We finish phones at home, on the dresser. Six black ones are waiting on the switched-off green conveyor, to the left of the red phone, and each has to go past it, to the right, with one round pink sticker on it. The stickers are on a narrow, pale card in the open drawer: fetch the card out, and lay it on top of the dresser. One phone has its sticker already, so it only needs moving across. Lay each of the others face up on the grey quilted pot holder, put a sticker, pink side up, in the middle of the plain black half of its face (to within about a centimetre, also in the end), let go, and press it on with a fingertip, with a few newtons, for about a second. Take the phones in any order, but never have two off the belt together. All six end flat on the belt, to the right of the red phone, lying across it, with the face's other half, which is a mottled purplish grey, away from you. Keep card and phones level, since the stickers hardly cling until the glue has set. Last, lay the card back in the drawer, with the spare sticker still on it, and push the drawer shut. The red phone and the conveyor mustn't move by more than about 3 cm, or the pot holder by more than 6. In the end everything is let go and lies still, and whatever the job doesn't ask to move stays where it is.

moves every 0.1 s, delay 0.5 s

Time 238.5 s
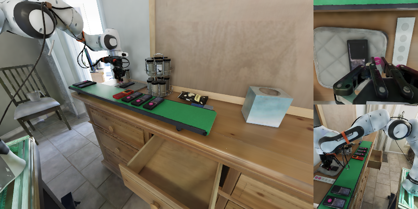C528 R425574489502600498417503556019e381481381

R507499494503498502490
R504498498503498502490
R502500501503498502490
R501502503503498502490
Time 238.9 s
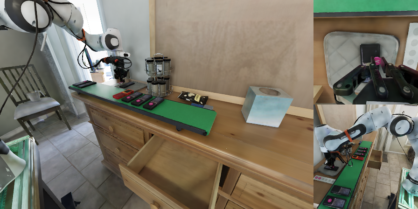C528 R429574484502600497417503555019e382478377

R500504504503498502490
R501505504503498502490
R502502504503498502490
R502500505503498502490
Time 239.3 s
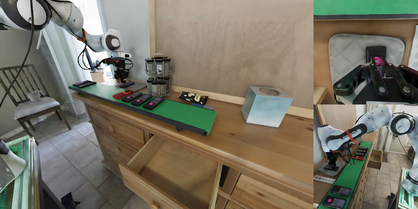C528 R430575481502600497417503555019e383477376

R502498506503499502490
R502497506503499502490
R502497506503499502490
R502497505502499502490
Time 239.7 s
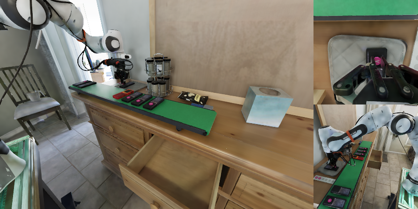C528 R430577481502600497417503555019e383476376

R503498503
R502498503
R502498503
R501499503
